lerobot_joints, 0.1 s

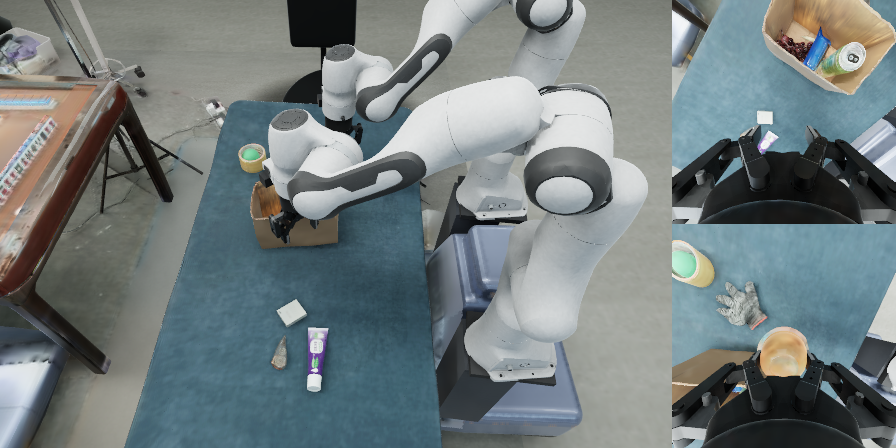R joints 17 -7 -13 -145 -4 139 33, 454 -221 184, 2 -2 -100, -95 -32 -1, 63. L joints -1 -2 -13 -128 1 125 -13, 504 126 250, 0 3 -100, -73 -68 -2, 69. Camera 344 744 1101, 7 -60 -79, -99 -12 0
{"right_j1.pos": 17.2, "right_j2.pos": -6.9, "right_j3.pos": -13.3, "right_j4.pos": -144.6, "right_j5.pos": -4.2, "right_j6.pos": 138.8, "right_j7.pos": 33.4, "right_grip.pos": 74, "left_j1.pos": -1.0, "left_j2.pos": -1.7, "left_j3.pos": -13.1, "left_j4.pos": -127.5, "left_j5.pos": 1.3, "left_j6.pos": 125.4, "left_j7.pos": -13.3, "left_grip.pos": 81}

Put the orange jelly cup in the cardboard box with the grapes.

{"right_j1.pos": 18.9, "right_j2.pos": -6.0, "right_j3.pos": -11.9, "right_j4.pos": -138.9, "right_j5.pos": -1.5, "right_j6.pos": 132.9, "right_j7.pos": 35.5, "right_grip.pos": 27, "left_j1.pos": 0.2, "left_j2.pos": -7.3, "left_j3.pos": -11.1, "left_j4.pos": -133.6, "left_j5.pos": -1.6, "left_j6.pos": 126.5, "left_j7.pos": -8.3, "left_grip.pos": 81}
